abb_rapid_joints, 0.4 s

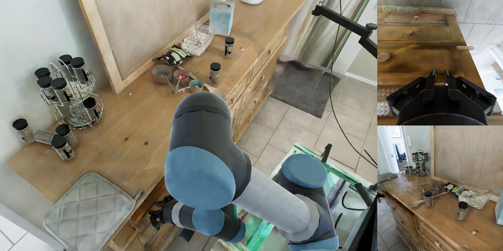R joints -141 -45 148 -235 -108 201, 310 319 172, 69 15 -71, -19 98 2, 26. Camera 3 480 1054, 42 -46 -78, -73 -68 0
MoveAbsJ [-141.3,-45.1,148.0,-234.8,-108.4,201.2], vmax, fine, tool0;
g_MoveTo 25.7;

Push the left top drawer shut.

MoveAbsJ [-141.8,-42.4,145.7,-238.5,-109.9,199.9], vmax, fine, tool0;
g_MoveTo 25.9;
